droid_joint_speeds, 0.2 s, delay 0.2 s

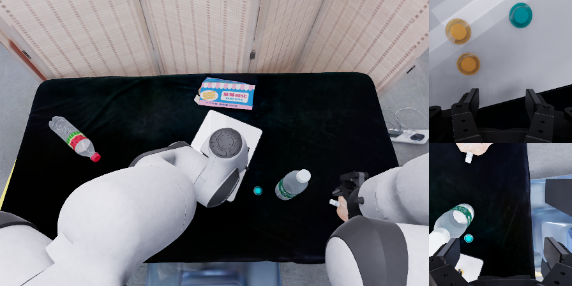R joints 0 -41 -1 -153 0 113 45, 335 -258 323, 2 0 -100, -100 2 -1, 85. L joints -26 25 -4 -129 0 164 -133, 502 -51 65, 14 -12 -98, 84 -51 19, 50. Camera 250 -10 863, 39 4 -92, 8 -100 -1

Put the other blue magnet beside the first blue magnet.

[0.00, 0.00, 0.00, 0.00, 0.00, 0.00, 0.00, 0.00, -0.33, 0.10, 0.10, 0.15, -0.04, -0.21, -0.27, 0.41]
